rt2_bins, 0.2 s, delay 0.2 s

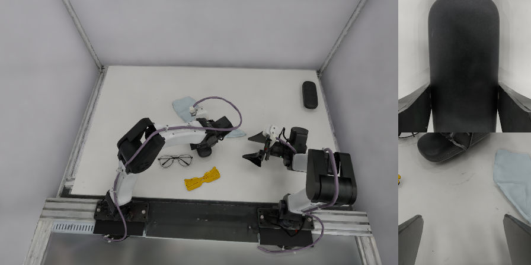R 259 -174 79, 31 93 -17, 95 -32 -2, 81. L 309 19 29, 58 24 -78, 36 -93 -2, 63. Camera -182 -12 960, 49 4 -87, 5 -100 -2

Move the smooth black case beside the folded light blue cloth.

0 128 128 128 128 128 128 26 128 128 127 128 128 128 196
